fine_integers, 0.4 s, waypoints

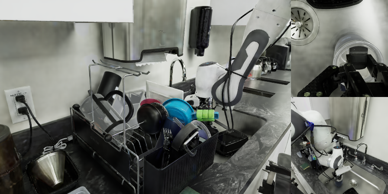R 471 -211 115, -4 -6 -100, -84 54 0, 30. Camera 244 572 594, 54 -77 -34, -82 -58 0
47123,-21057,11476,14772,-27016,458,3019

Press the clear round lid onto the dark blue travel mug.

46780,-21033,10690,14743,-26870,159,4387
